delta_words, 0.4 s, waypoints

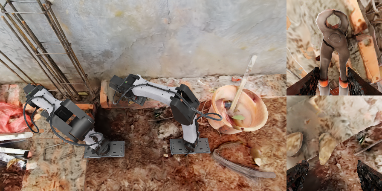R -34 844 434, 14 92 36, 88 5 -47, 80. L -446 856 332, -11 99 4, 43 1 90, 46. Camera 948, 0 89 46, 100 0 0

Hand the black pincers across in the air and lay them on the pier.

R left 11 down 30 away 18 tipnear 3 cw 10 tipright 2 close 1 L left 25 down 31 near 5 tipnear 5 cw 1 tipright 10 close 46
